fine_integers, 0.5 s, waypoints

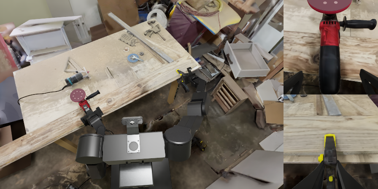R 647 -424 51, 80 37 -48, 42 -91 0, 20. L 321 316 112, 61 42 -67, 57 -83 0, 96. Camera -172 -40 1214, 49 -1 -87, -7 -100 -2
64659,-42418,5070,-24738,-5464,-14619,2014,32123,31620,11224,-25537,-7893,-11258,9616

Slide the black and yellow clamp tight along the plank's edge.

64770,-41943,4955,-24710,-5502,-14588,4962,34177,32978,8964,-25528,-7898,-11207,9718
